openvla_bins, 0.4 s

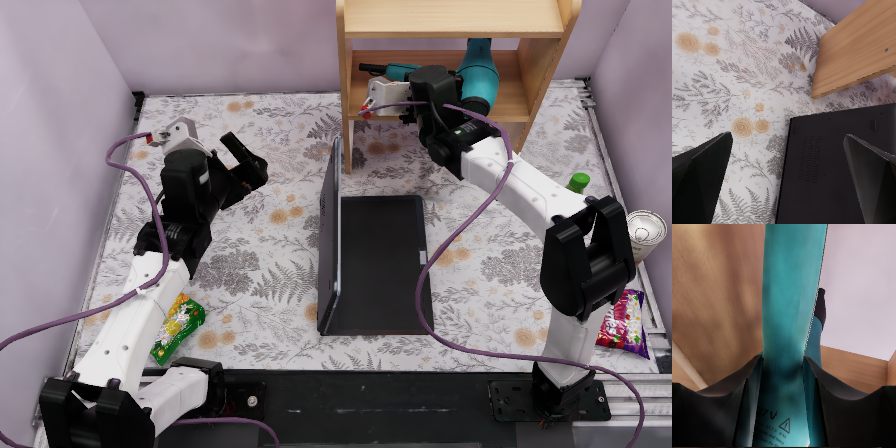R 204 -262 937, 5 -64 76, 4 -76 -64, 32. L -171 -92 899, 11 -59 80, 82 -39 -41, 90. Camera 959, -5 -49 -87

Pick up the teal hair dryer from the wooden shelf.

128 128 128 128 128 127 57 128 128 128 128 128 128 255
